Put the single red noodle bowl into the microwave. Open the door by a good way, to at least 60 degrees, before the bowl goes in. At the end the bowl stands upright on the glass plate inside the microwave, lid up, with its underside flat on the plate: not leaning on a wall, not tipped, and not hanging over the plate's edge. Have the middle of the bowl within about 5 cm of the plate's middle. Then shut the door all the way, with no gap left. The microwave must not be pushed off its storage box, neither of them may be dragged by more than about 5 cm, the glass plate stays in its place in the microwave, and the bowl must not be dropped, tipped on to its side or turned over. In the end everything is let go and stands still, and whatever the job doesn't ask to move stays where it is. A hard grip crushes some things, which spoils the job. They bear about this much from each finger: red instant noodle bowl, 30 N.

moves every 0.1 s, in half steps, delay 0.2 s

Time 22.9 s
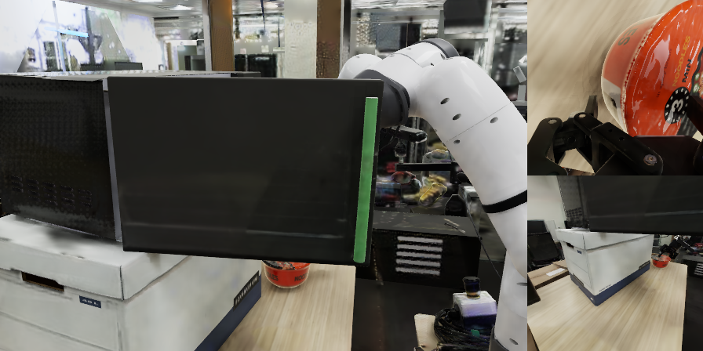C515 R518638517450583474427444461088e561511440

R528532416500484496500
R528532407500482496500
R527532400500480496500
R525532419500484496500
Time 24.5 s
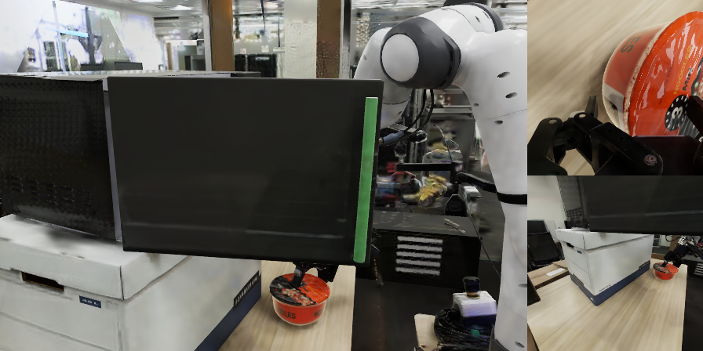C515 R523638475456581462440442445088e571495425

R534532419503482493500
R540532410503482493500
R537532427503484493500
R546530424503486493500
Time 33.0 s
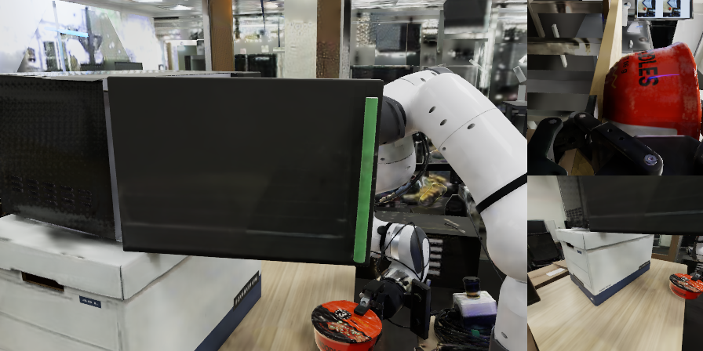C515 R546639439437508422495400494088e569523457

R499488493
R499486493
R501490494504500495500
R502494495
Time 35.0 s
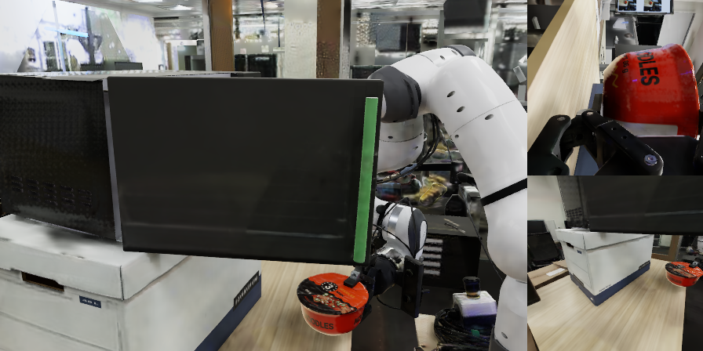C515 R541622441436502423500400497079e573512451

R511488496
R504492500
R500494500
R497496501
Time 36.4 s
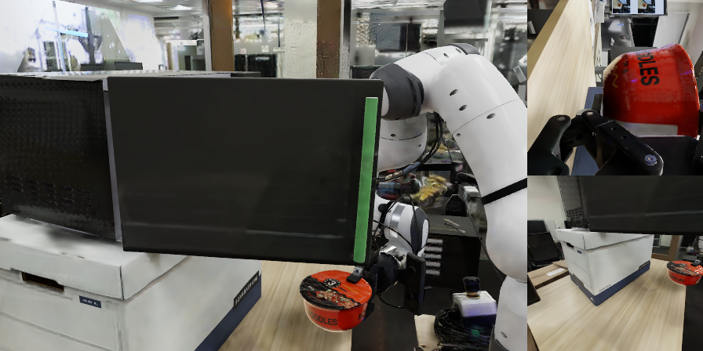C515 R541619440437499422500400501079e575510450

R425344487502510501500
R424342484502512501500
R426346485502514501500
R428352486500514500500
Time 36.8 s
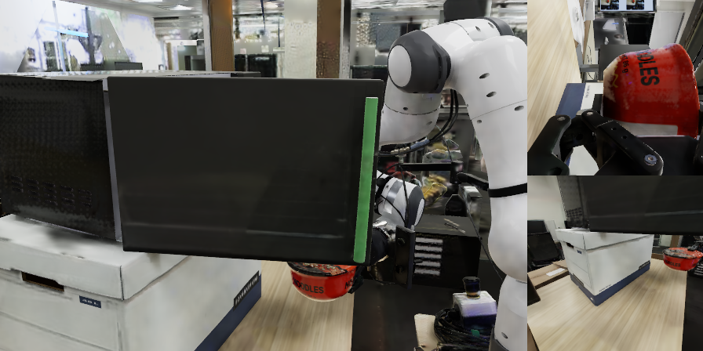C515 R535603440437498422500400502079e581499441

R428356484503518499500
R428360484503520499500
R430358480503524499500
R431354478501524498500
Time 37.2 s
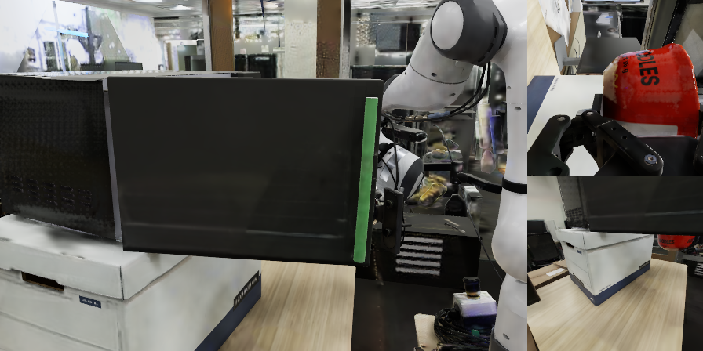C515 R524578438435498424501400502079e594487423

R432356476500528500500
R432358476500530500500
R424374475500536500500
R418388477501540498500
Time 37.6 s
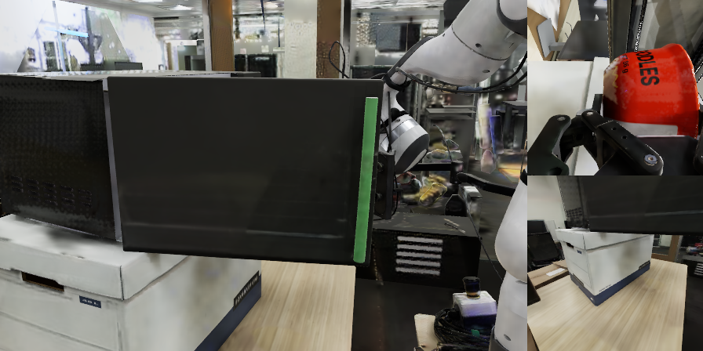C515 R515557436428500430499400500079e609481405

R426420480501538498500
R441448485498532499500
R456470491497526501500
R462484501495522502500
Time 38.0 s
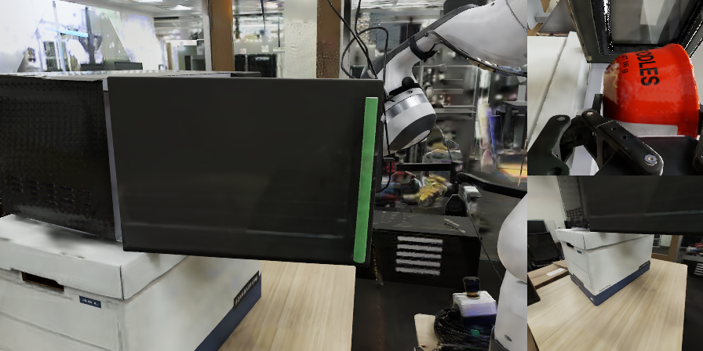C515 R504542433418504443497400497079e623482389

R467490505495518502500
R467490505495516502500
R469488506497514503500
R468486503497514503500
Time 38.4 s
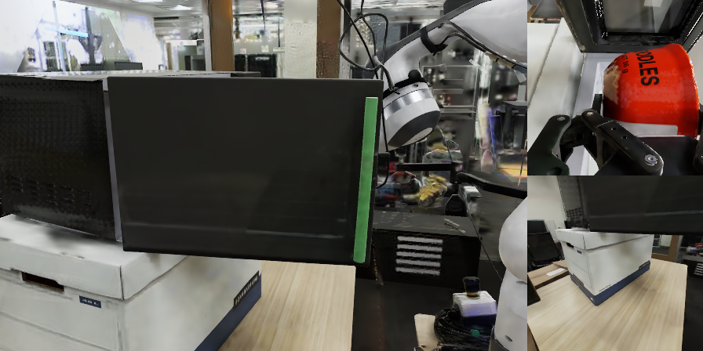C515 R500540431414505450496400497079e628484384

R471486502497514503500
R477488503497510503500
R481490503495508502500
R487490505495506502500
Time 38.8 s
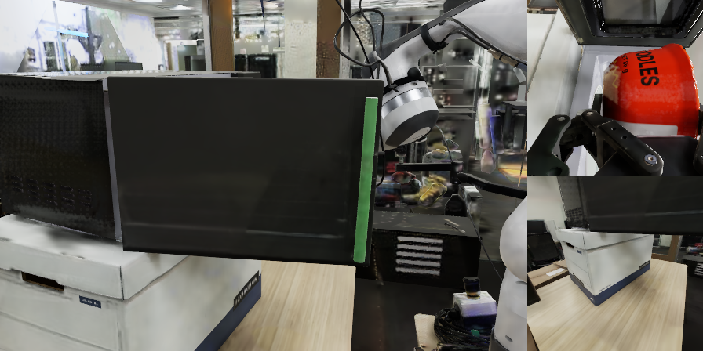C515 R497539432411505454496400496079e629485382

R486492507494506504500
R487492505496506505500
R487494505496504505500
R489496504
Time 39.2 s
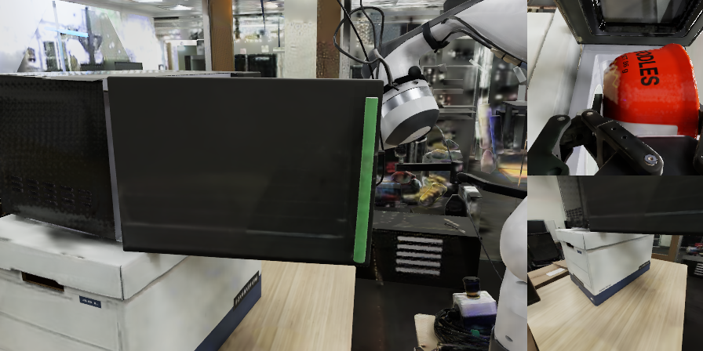C515 R496538431411506455495400497079e629485381

R492498503
R496500505
R498500505
R499502506
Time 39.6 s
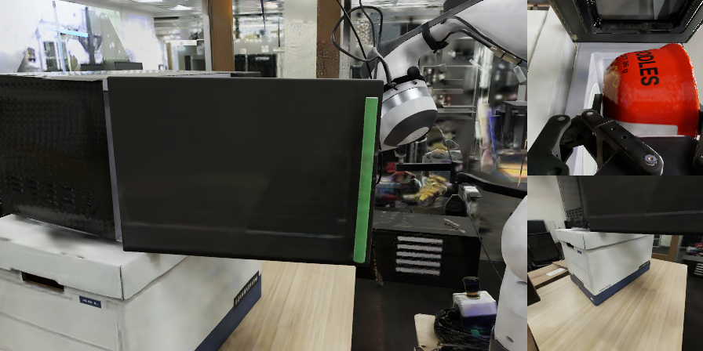C515 R495537431410504457496400499079e630485382

R500502504
R498502504
hold
hold
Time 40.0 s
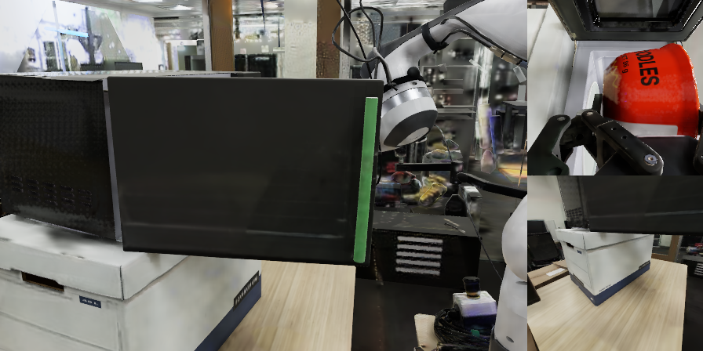C515 R495537432410503457497400499079e630485382

hold
hold
R498496499
hold
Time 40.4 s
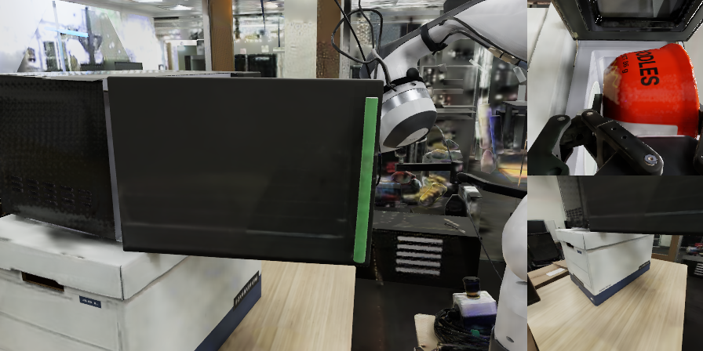C515 R495538432410503457497400498079e629485383

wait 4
R470500504499506497500
R441502509499512497500
R418504512502516495500
R403510516503518493500
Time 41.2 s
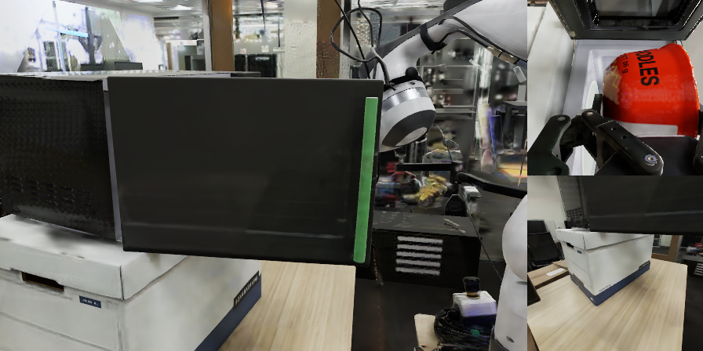C515 R494537432409502458498400499079e629485383

R397514520504518491500
R399514525504518491500
R400514533504520491500
R400514539504520491500
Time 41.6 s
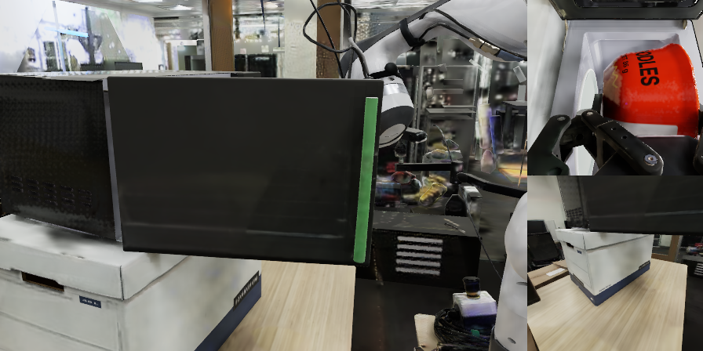C515 R481537434406504465496400499079e623483387

R403512540504520491500
R403514542505520489500
R403514547506522487500
R408514545506520487500
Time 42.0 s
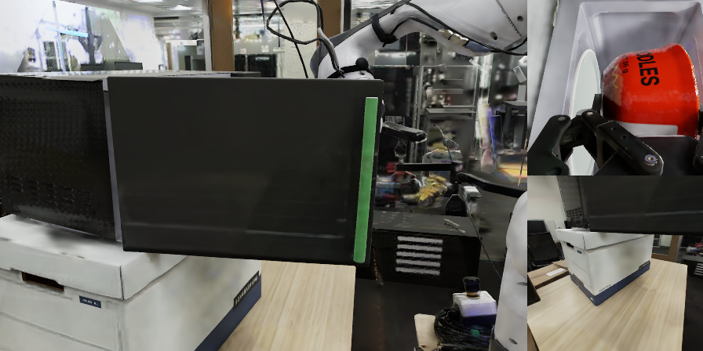C515 R467537438404507474493400499079e614481391

R409516538505518485500
R415516530505516485500
R423516525505514485500
R436514520502512486500
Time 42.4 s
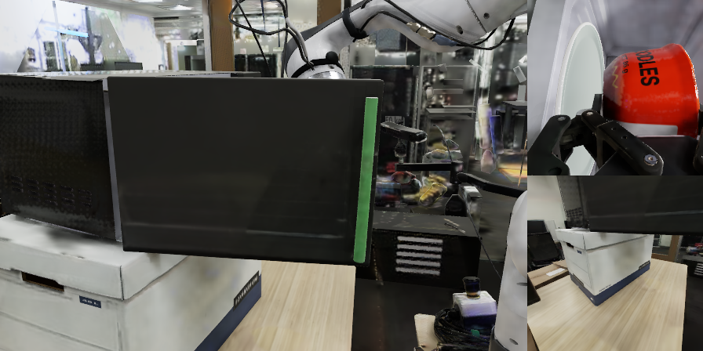C515 R455539443402513482487401498079e605481396

R450514515502510486500
R460512511500510485500
R468512508500508485500
R474510504499506487500
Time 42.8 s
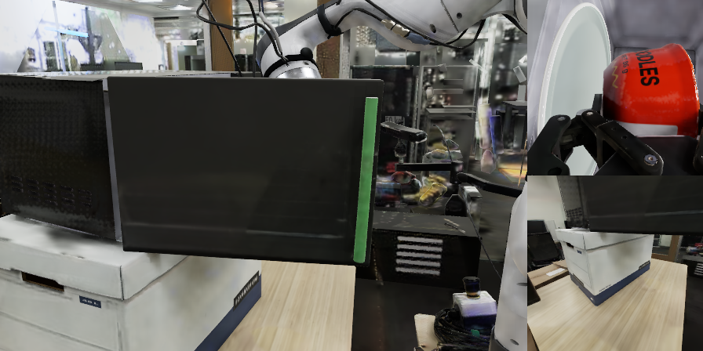C515 R446541445403519487481402497079e598481399

R477508503501504487500
R481510503502504486500
R481510503502504486500
R484510502502504486500
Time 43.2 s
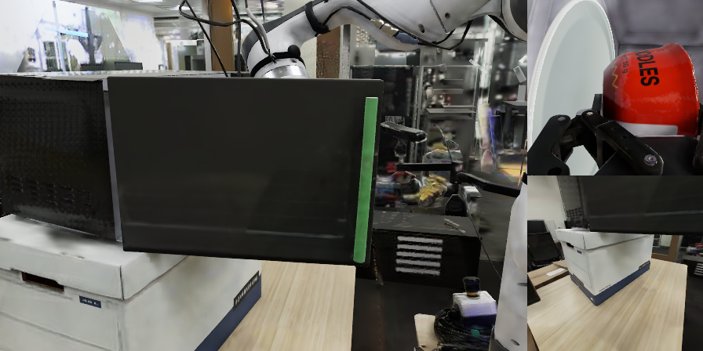C515 R441542445403523489477403498079e594482401

R488506501502502490500
R495504502501502492500
R500504504502502495500
R504502506502502495500
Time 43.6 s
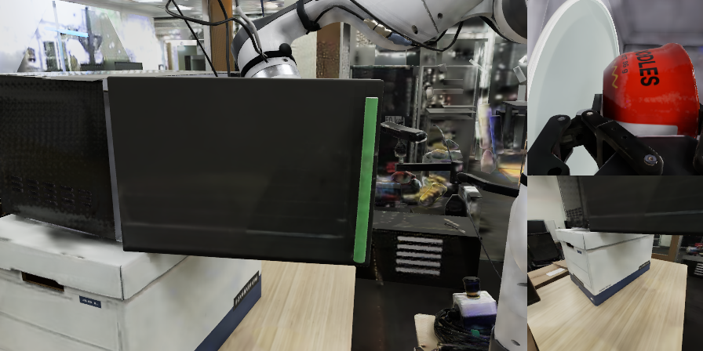C515 R439543445404527489473404498079e592482402

R505502504502502495500
R505500504502502495500
R503500503
R504498502
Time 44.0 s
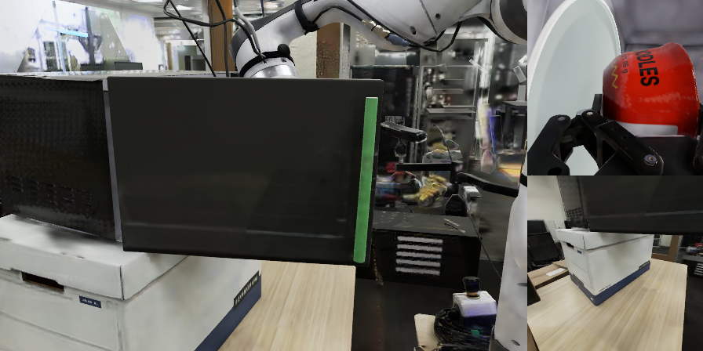C515 R438544446404528490473404497079e591482402

hold
hold
R504498500
R504500500
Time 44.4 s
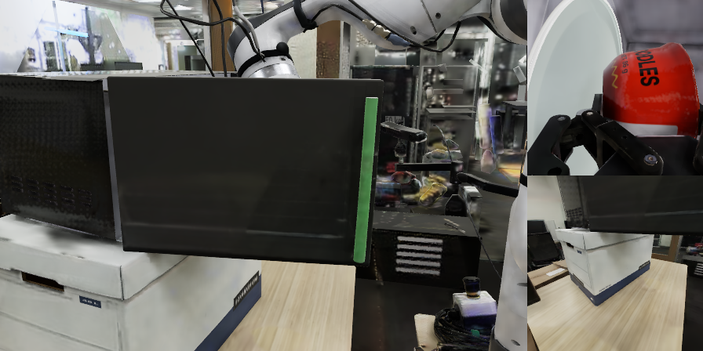C515 R438544446405529490471404497079e591482402

R504500500
R504500500
R504500500
hold
R503500497
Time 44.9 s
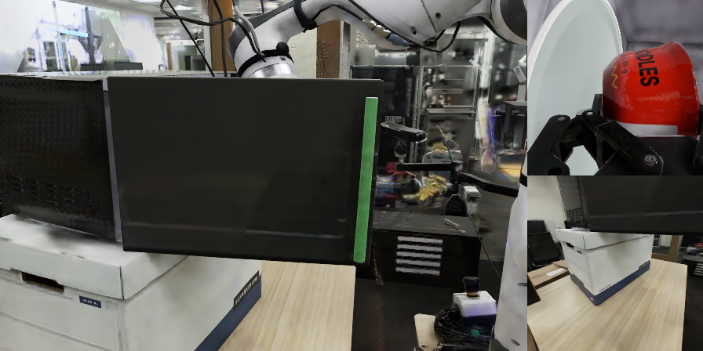C515 R438544446405529491471404497079e591482402

R503500497
R503500497
R503500497
R499504497501500492509
R495508498501500483509
R492514499503500479507
R487516499501502478500
R497514501501502487500
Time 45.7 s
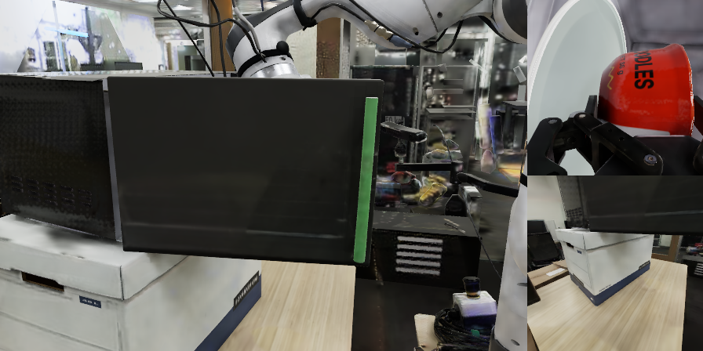C515 R439545446406534490467406496088e592482401

R507512505500502491500
R521510507
R534508508
R560502509500498500500
